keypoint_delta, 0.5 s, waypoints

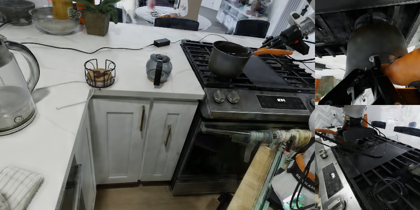R 552 302 881, -73 69 -2, -1 -3 -100, 28. Camera 461, 9 62 78, 99 -14 0

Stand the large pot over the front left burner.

R497506500496495481496498536
